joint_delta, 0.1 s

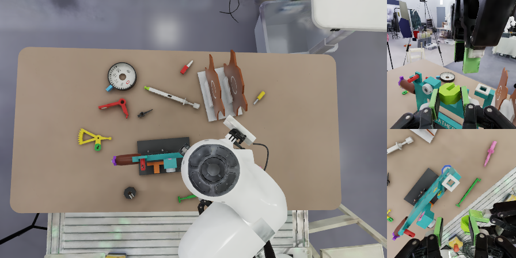R joints -21 6 64 -92 -7 91 87, 436 -60 319, -5 -6 -100, -66 -75 8, 39. L joints -40 37 -49 -94 95 54 -135, 388 -67 277, 81 58 -7, 58 -79 17, 31. Camera 476 10 1020, 8 -6 -99, 0 -100 6

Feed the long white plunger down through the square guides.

R544597499568415470441493 L500500500500500500500470
